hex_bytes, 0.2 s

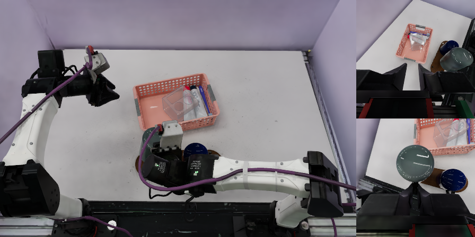R -63 766 321, -34 59 74, 94 23 25, 13. L -204 689 518, 80 42 44, 48 0 -88, 33. Camera 952, -1 86 52, 100 1 0

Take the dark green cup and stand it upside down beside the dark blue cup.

6DD7EA86B78A83C73DFFF8008008008008008009BF
